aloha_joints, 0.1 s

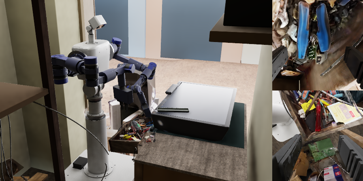R joints 2 61 -2 -113 89 83 22, 337 -214 106, 5 8 -100, 88 -47 0, 38. L joints 19 91 18 -89 -58 92 54, 413 115 -103, 24 28 -93, -49 86 13, 60. Camera 953 -1676 813, -32 88 -34, 94 34 0
[0.328, 1.595, 0.308, -1.559, -1.019, 1.599, 0.937, 0.73, 0.042, 1.059, -0.042, -1.978, 1.561, 1.451, 0.391, 0.46]

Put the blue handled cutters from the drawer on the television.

[0.367, 1.620, 0.355, -1.505, -1.000, 1.573, 0.947, 0.73, 0.042, 1.059, -0.042, -1.978, 1.561, 1.451, 0.391, 0.44]
